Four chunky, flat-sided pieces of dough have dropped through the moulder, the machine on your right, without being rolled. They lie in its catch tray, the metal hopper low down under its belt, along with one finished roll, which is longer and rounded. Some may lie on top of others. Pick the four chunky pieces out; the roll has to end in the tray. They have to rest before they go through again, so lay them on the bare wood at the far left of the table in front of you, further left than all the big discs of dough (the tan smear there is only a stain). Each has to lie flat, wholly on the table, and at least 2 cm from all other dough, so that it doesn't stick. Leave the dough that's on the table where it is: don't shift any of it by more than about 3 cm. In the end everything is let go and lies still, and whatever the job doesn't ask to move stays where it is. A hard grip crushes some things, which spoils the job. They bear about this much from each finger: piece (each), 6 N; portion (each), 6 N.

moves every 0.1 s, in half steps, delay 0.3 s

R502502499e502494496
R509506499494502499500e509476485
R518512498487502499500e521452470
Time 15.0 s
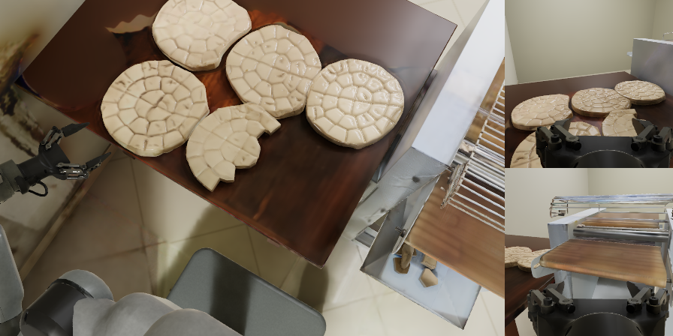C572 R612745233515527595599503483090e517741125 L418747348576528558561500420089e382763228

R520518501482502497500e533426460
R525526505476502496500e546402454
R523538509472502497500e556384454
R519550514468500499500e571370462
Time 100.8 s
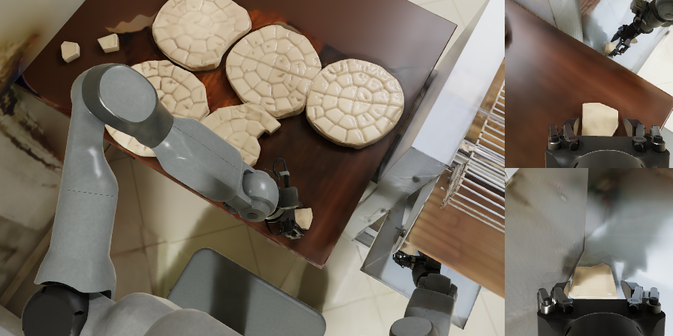C572 R626890306505587550600499491073e579750231 L534802312546589504508500400065e442674337

R500500500500500500495 L498502501498500501495
R497502499500500500495 L499502503500500500495
R494502502501500502495 L497502499500500500495
R503500501500500500495 L499500498500500500495
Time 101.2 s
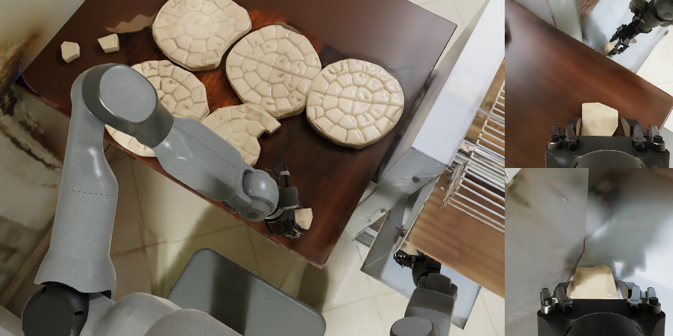C572 R626890306505587550600499491067e579750232 L534802312545589503507500400060e442674337

R500500500500500500495 L501500497500500500495
R496500500500500500495 L502500499500500500495
R500500500500500500495 L502500499500500500495
R502500499500500500495 L502500499500500500495
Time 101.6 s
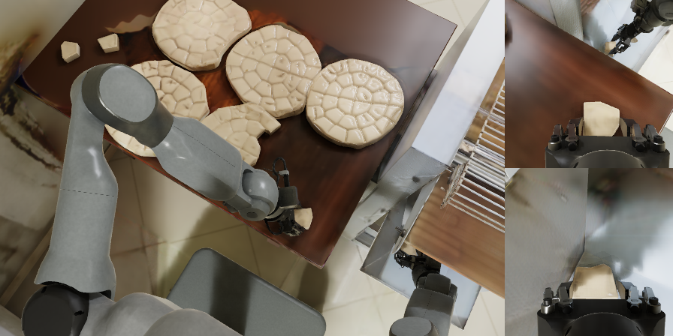C572 R625890307505587550600499491061e579750231 L533802313545589504508500400054e442674337

R503500498500500500495 L501500497500500500495
R497500499500500500495 L500500500500500500495
R498500501500500500495 L500500500500500500495
hold
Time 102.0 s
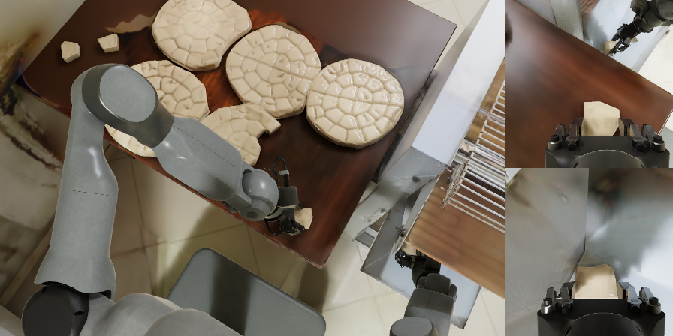C572 R625890307505587550600500491056e579750231 L533802313545589504508500400048e442674337

hold
hold
hold
R499486498 L500484500
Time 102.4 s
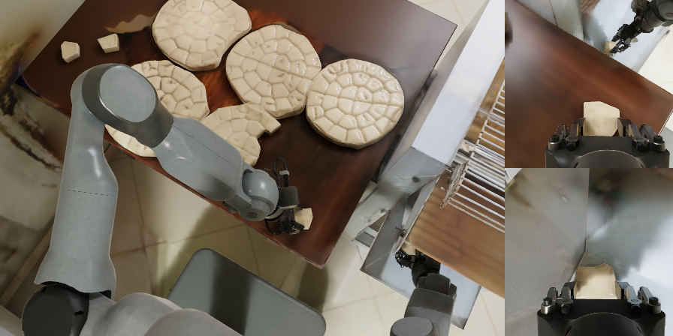C572 R625890307505587550600500490053e580749231 L533802313545589504508500400045e442674337

R499472498 L500470500
R507456496 L503458501
R513450491 L503454501
R508446483 L501448502
R505444475 L501442502
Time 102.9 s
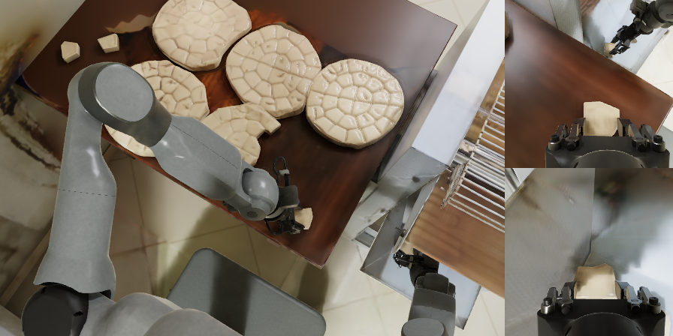C572 R623887306505587550600500491053e585744230 L533799313545589504508500400045e441671337

R508462483 L501462502
R509484492 L503484501
R506496498
hold
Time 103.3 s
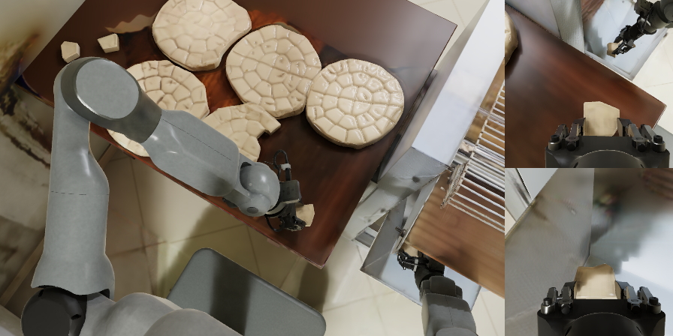C572 R624878303505587550600500491053e594733226 L533790313545589504508500400045e438666336

R504498500
R504498500
R504498500
hold
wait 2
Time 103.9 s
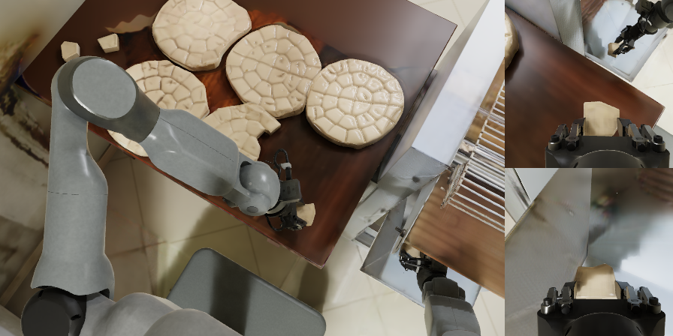C572 R624877303505587550600500491053e595731225 L533789313545589504508500400045e437665335

hold
L492500522501494502500e493496500
L469500584505480504500e472486497
L429500674512460507500e441474493
L377492750514442507500e412464485
L322478790514426507500e389460476
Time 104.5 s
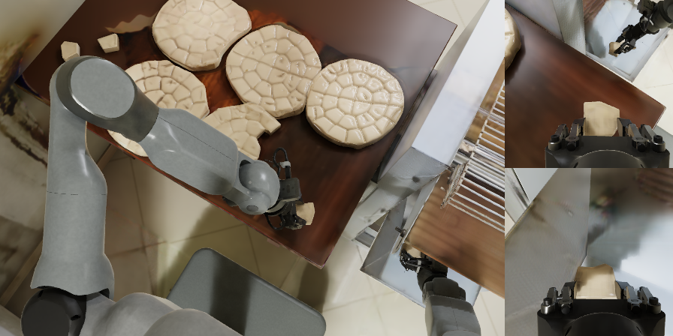C572 R625877303505587550600500491053e595731225 L532789315544589505511500401045e434664335

L377482686510452505500e430476483
L343476684509446503500e422482479
L262466714507424500500e391482463
L304472676510442501500e412488471
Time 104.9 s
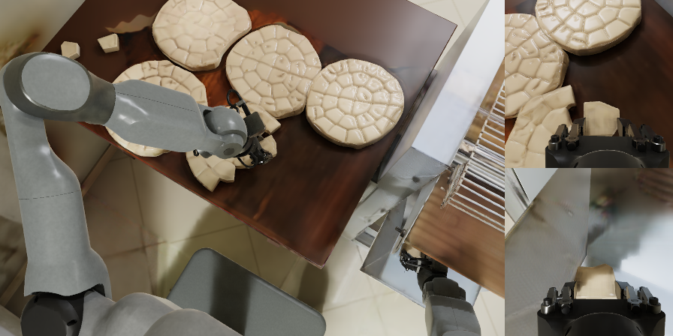C572 R625877303505587550600500491053e595731225 L507786360534590528548509413045e418658332

L290478635506444498500e417496467
L224480629503426493500e393504452
L273488605505442497500e418508465
L291502560501448494500e430514464
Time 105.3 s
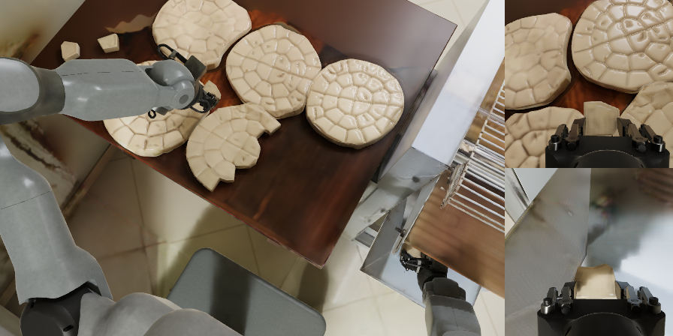C572 R625877303505587550600500491053e595731225 L471781393519589542578512439045e401656326

L261510542500438488500e416524454
L301516530500452496500e435524466
L338524504497462495500e450524470
L344524498499458491500e448528467
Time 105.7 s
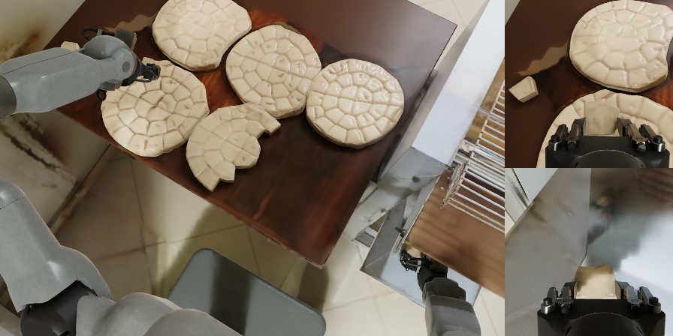C572 R625877303505587550600500491053e595731225 L434779409508588547595507470045e387656320

L327542485497456495500e446536468
L399528484497476495500e471522481
L460504500501492497500e490506492
L488498503
